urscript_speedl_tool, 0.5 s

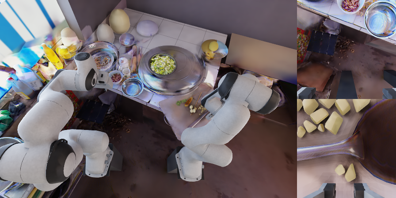R 533 1108 468, -2 100 -1, 86 2 52, 21. L -298 821 517, -1 100 0, 100 1 -7, 78. Camera 1142, 2 88 48, 100 -2 0

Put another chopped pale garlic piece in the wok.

speedl(in_tool([0.000, 0.000, -0.001, 0.00, 0.00, 0.00]), a=5) # right
rq_move(182) # right
speedl(in_tool([0.000, 0.000, 0.000, 0.00, 0.00, 0.00]), a=5) # left
rq_move(0) # left
